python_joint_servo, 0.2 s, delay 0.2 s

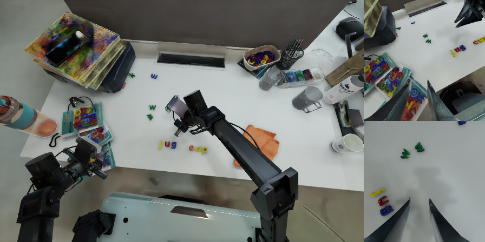R joints 36 126 105 -38 -13 -22, 423 49 67, 27 47 -84, 87 -49 1, 35. L joints 28 49 36 -37 33 44, 250 316 131, 70 -27 -66, -44 -89 -11, 32. Camera 157 11 739, 36 4 -93, 8 -100 -1
right.servo_j([0.635, 2.194, 1.836, -0.659, -0.222, -0.384])
right.gripper.move(0.035)
left.servo_j([0.486, 0.858, 0.623, -0.647, 0.579, 0.764])
left.gripper.move(0.032)

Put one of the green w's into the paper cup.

right.servo_j([0.774, 2.508, 2.234, -0.602, -0.188, -0.254])
right.gripper.move(0.036)
left.gripper.move(0.031)
